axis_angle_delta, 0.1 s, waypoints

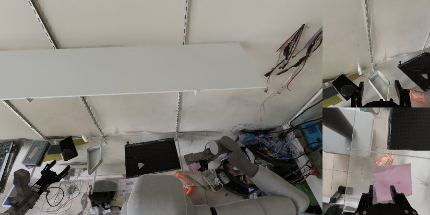R 286 -247 57, 0 23 -97, 99 14 3, 39. L 259 441 255, 89 -36 -28, -38 -92 0, 70. Camera -56 -5 1047, 62 -4 -78, -6 -100 0

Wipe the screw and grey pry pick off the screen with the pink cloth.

right position: -0.7 -0.5 -0.6; rotation: -0.25 0.26 0.93 7.8; gripper: 3.8
